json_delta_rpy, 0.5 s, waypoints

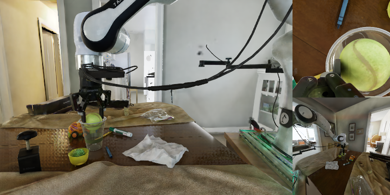R 682 27 114, 0 0 -100, 63 77 0, 62. Camera 405 545 282, 16 -97 -17, -99 -16 0

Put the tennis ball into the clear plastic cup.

{"arm": {"position": {"x": -0.3, "y": 0.8, "z": 0.1}, "rotation": {"roll": -0.2, "pitch": 0.5, "yaw": -0.3}, "grip": 0.51}}
